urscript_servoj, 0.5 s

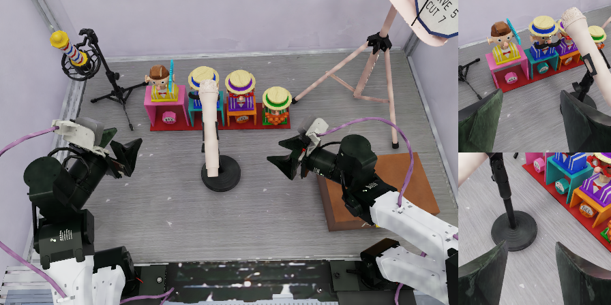R joints 27 60 23 29 -29 -3, 261 -81 190, 55 83 -12, 83 -56 -2, 49. L joints 11 26 42 -18 35 2, 234 249 324, 91 -41 -5, -41 -91 -1, 59. Camera -167 13 957, 49 3 -87, -2 -100 -4
servoj([0.4734, 1.0449, 0.3974, 0.5096, -0.5067, -0.0493]) # right
rq_move(110) # right
servoj([0.1924, 0.4522, 0.7289, -0.3059, 0.6127, 0.0288]) # left
rq_move(82) # left

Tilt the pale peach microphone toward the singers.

servoj([0.5576, 0.6925, 0.5404, 0.0588, -0.1426, -0.0069]) # right
rq_move(108) # right
servoj([0.1924, 0.4536, 0.7289, -0.3059, 0.6127, 0.0288]) # left
rq_move(80) # left
